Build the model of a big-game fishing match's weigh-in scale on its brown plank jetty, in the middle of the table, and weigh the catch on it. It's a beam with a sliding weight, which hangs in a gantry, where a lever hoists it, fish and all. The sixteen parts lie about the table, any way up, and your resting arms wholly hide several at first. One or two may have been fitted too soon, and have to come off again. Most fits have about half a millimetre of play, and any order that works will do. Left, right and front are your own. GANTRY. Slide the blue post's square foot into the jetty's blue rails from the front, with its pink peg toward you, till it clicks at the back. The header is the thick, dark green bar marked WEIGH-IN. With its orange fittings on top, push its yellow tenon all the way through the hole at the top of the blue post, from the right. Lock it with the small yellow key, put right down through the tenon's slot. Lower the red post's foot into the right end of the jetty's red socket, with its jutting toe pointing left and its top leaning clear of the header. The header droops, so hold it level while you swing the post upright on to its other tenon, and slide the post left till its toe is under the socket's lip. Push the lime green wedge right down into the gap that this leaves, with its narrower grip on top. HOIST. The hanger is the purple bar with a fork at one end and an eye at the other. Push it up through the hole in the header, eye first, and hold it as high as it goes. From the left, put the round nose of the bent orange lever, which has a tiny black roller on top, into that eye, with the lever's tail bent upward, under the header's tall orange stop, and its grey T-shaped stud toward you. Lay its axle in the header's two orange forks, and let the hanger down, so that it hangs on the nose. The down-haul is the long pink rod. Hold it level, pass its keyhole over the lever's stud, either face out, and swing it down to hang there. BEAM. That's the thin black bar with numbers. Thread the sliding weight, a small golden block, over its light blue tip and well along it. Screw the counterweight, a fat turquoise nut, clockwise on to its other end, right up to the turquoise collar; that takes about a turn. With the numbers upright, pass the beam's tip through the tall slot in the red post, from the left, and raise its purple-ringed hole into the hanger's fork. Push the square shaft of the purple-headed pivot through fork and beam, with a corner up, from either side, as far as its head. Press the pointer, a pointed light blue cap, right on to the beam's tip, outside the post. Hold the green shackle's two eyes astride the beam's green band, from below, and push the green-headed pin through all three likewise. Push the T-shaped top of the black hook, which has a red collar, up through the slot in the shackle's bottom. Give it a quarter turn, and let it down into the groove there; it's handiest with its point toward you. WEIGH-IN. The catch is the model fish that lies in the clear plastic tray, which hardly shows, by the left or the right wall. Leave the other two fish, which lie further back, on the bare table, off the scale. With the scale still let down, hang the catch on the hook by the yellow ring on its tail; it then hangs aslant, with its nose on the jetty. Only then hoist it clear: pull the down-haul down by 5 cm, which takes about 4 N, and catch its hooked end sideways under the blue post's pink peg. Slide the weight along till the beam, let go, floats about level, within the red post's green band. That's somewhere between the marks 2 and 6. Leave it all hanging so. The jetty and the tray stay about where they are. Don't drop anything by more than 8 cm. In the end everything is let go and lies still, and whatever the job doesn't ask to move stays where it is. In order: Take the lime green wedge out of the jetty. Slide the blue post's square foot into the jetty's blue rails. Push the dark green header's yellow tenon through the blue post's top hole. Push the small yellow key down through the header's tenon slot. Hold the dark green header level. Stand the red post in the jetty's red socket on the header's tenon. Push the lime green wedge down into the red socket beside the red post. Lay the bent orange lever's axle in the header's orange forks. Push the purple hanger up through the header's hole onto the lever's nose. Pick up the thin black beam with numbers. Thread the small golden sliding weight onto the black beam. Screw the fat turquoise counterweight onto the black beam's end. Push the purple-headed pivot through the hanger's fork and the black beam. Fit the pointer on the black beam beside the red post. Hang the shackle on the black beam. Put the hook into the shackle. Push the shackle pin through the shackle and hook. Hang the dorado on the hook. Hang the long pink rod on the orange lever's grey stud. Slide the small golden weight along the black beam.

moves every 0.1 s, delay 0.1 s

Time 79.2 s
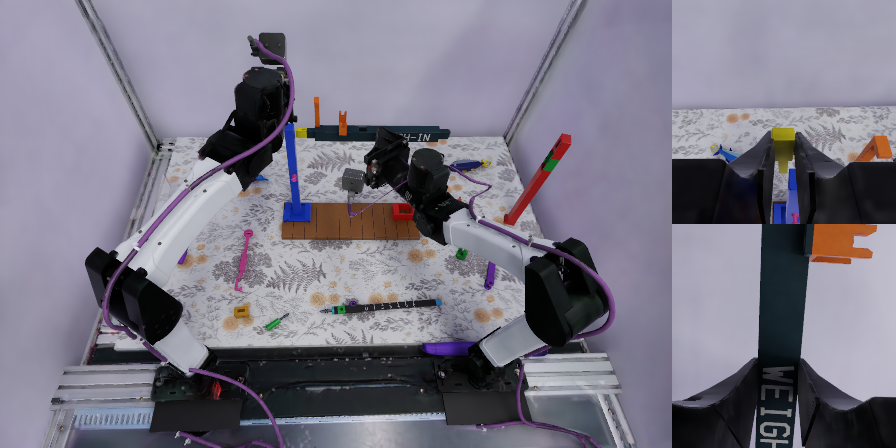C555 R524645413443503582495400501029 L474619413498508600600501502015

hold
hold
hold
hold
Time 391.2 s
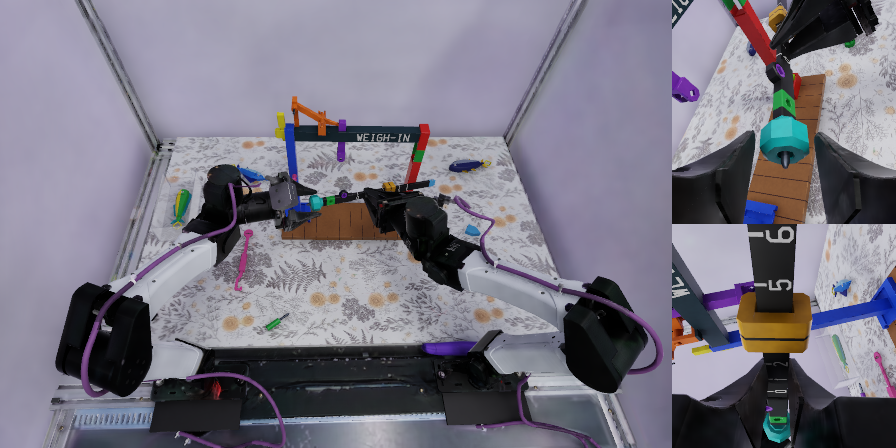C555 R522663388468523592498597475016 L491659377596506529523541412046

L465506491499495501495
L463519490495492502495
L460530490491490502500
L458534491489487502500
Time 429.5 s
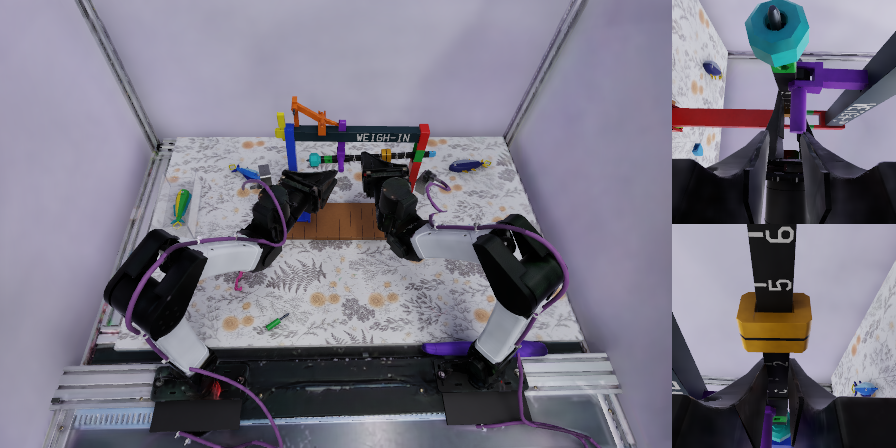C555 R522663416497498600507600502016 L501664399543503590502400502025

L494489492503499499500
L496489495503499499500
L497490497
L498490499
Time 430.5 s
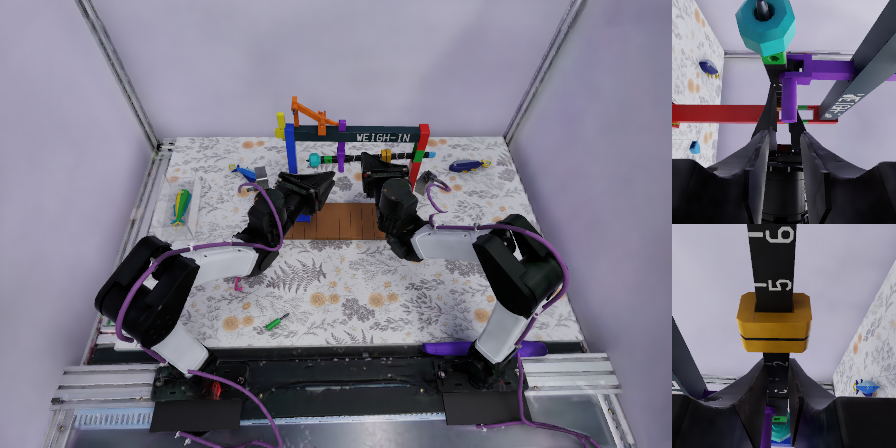C555 R522663416496498600506600502016 L500662397543501590501400500025

hold
hold
R500500500500500499514
R500500500500500499514
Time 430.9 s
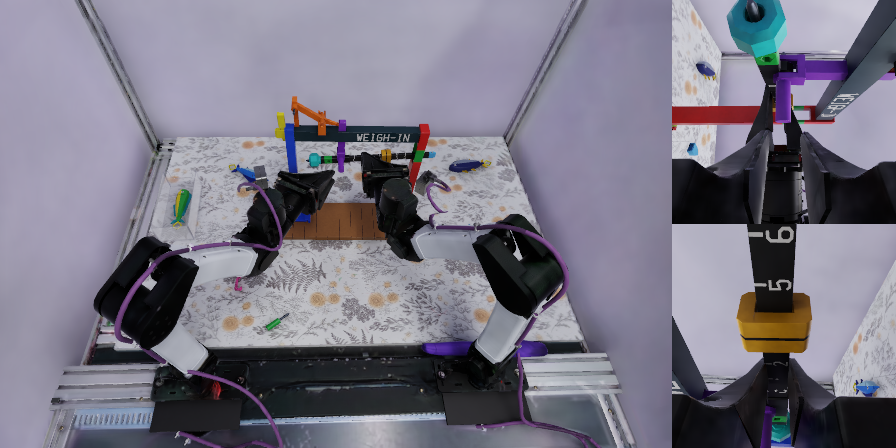C555 R522663416496498600506600502016 L500661397543500590501400499025

R500501500500500499513
R500504500
R500505500
R500505500
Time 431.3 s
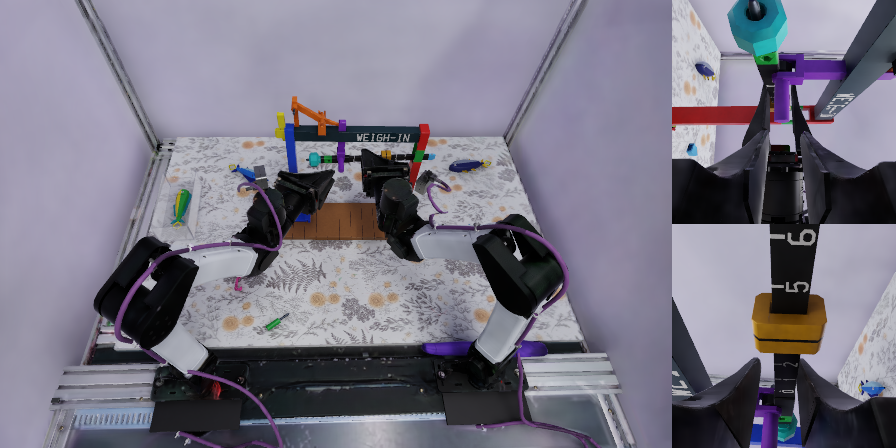C555 R522662416496497600505600503029 L500661397543500590501400499025

R500505500
R500505500
R500505500
R500505500
R500504500
R500504500
R501503500
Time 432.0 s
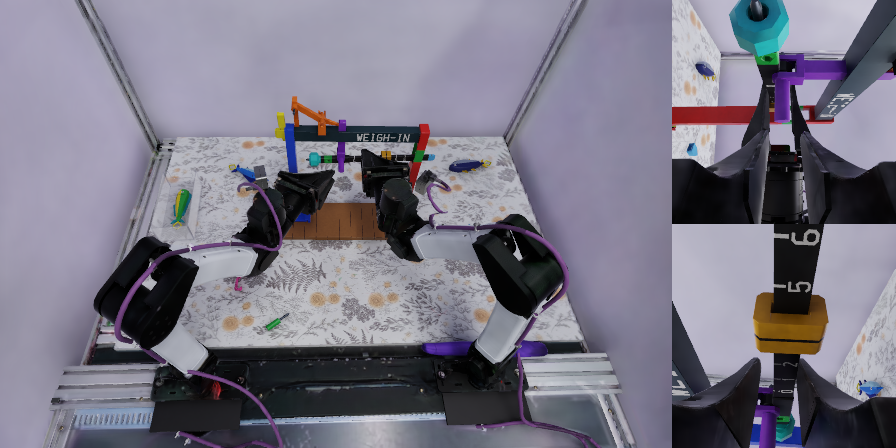C555 R522662416496497600506600503029 L500661397543500590501400499025

R500502500
R500502500
hold
hold
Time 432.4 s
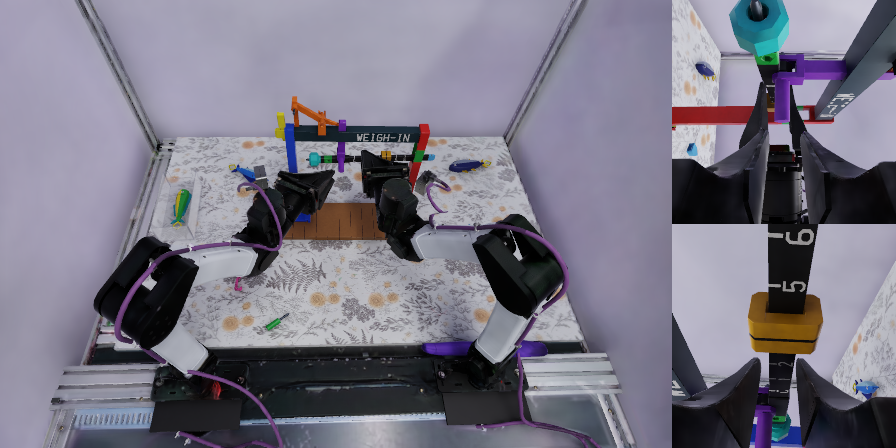C555 R522663416496498600507600502029 L500661397543500590501400499025

hold
R501500485
R501500470
R501498470
R500483473498500494526
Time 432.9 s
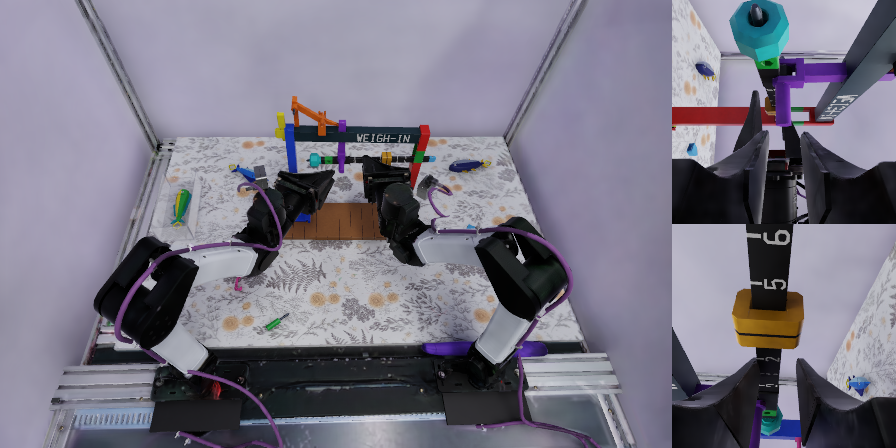C555 R523665410495500600508600501029 L500661397543500590501400499025

R502475481495501487525
R509468483492500480518
R512461484491500477500
R516461482489498475500
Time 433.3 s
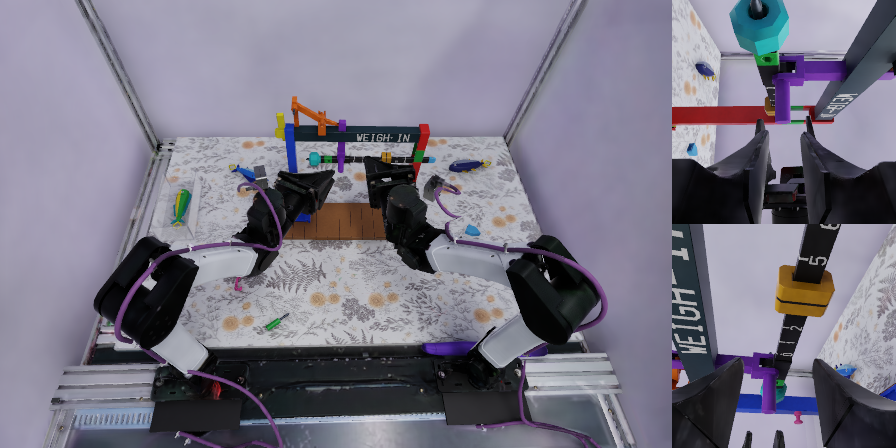C555 R525656404494504600521598497054 L500661397543500590501400499025

R520469479487497473500
R524480473485496472500
R527486470485496473500
R524491472487496477500
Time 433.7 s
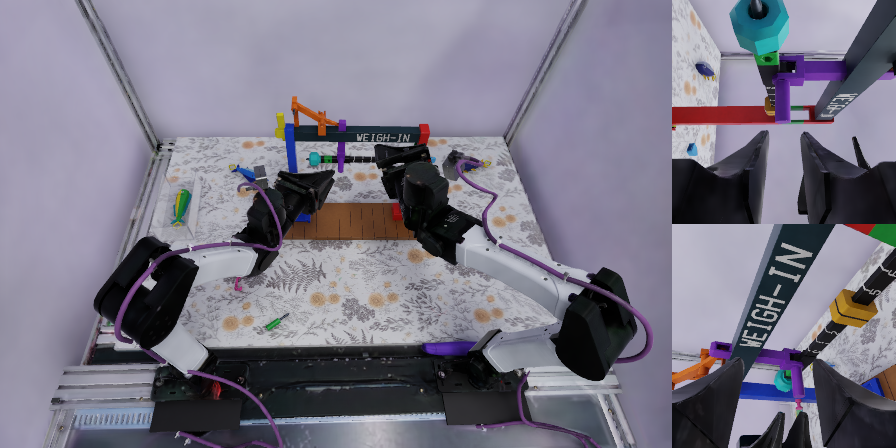C555 R531644397493514599542590490054 L500661397543500590501400499025

R525493470488496479500
R527492469488496481500
R529489466489496481500
R522488474492497487500
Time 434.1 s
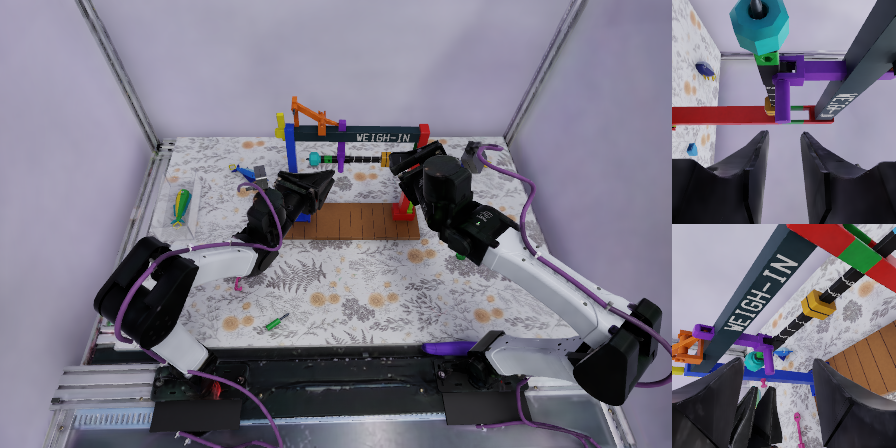C555 R539641389493525597559579483054 L500661397543500590501400499025

R523491472493497487500
R525496471492496486500
R530496466491496485500
R535493467490494483500
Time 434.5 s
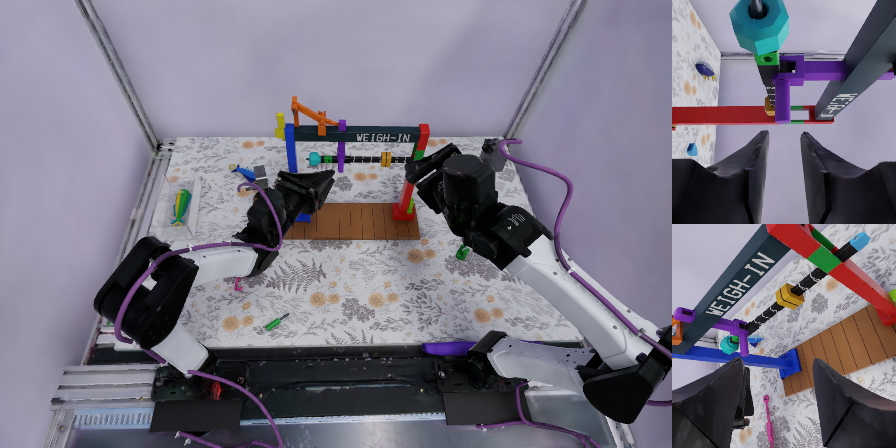C555 R547640381494533594569569480054 L500661397543500590501400499025

R536495469489492480500
R535504477487491477500
R530513482485489475500
R525517488485488475500
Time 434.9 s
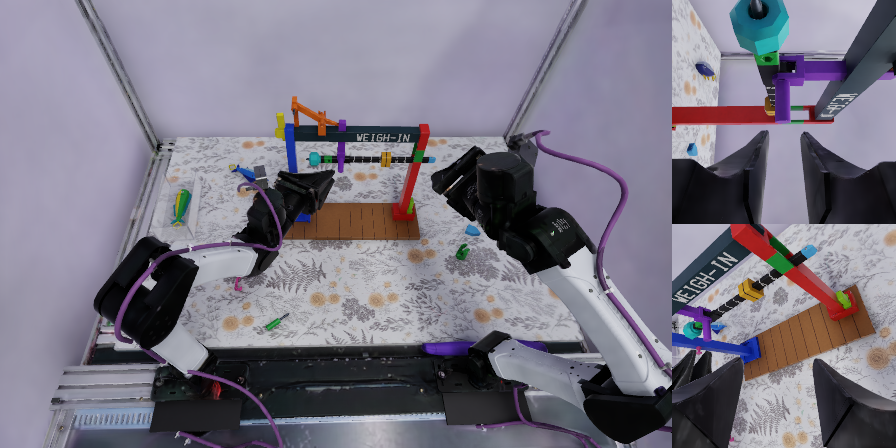C555 R559640374497543590582553478054 L500661397543500590501400499025

R523516493485487476500
R520515499486486476500
R519514504487486476500
R517514507487485477500
